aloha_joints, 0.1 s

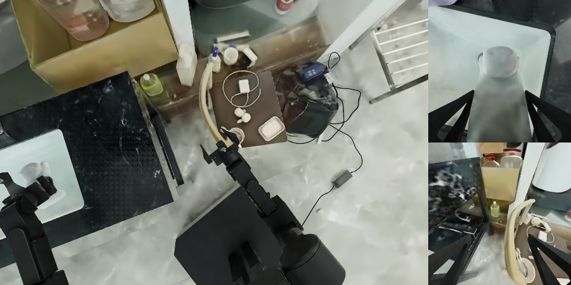R joints 1 5 -2 -113 -5 -1 44, 447 -234 -76, 93 -2 -37, -1 -100 1, 99. L joints 79 -37 -73 56 77 12 -65, 668 327 47, 47 -5 -88, -9 -100 1, 87. Camera 339 -147 930, 9 -8 -99, -62 -78 0
[1.384, -0.645, -1.275, 0.983, 1.338, 0.217, -1.143, 0.87, 0.017, 0.089, -0.038, -1.966, -0.080, -0.013, 0.760, 0.99]

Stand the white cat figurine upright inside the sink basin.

[1.360, -0.609, -1.275, 0.878, 1.335, 0.212, -1.089, 0.60, 0.017, 0.089, -0.038, -1.966, -0.080, -0.013, 0.760, 0.99]
